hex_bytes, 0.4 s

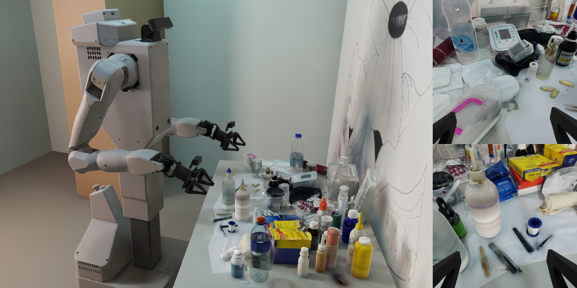R -35 745 1511, 87 40 -30, -34 4 -94, 82. L 126 741 1991, 84 33 -42, -45 0 -90, 89. Camera 886, 0 34 94, 100 0 0

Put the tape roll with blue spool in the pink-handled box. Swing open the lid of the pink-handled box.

7C5992B6D7CA5E77E162D77E53873D47E8D78E802C
